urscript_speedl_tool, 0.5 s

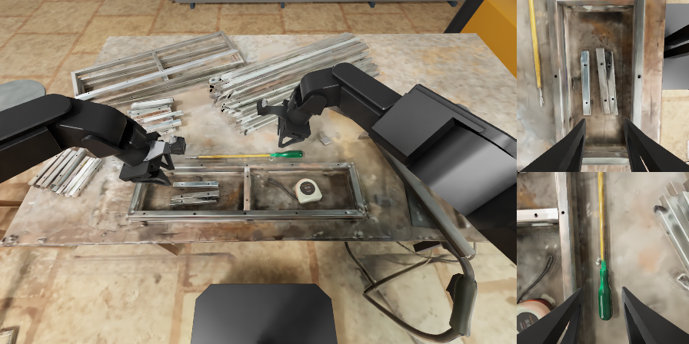R 65 502 397, -34 94 -2, -1 2 100, 39. L -210 462 260, 31 95 1, 1 0 -100, 39. Base. Camera 592, 0 87 50, 100 0 0

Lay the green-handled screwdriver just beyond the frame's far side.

speedl(in_tool([0.018, -0.005, -0.031, 0.01, 0.03, -0.02]), a=5) # right
rq_move(152) # right
speedl(in_tool([0.000, 0.000, 0.000, 0.00, 0.00, 0.00]), a=5) # left
rq_move(153) # left
set_base([0.000, 0.000, 0.000])
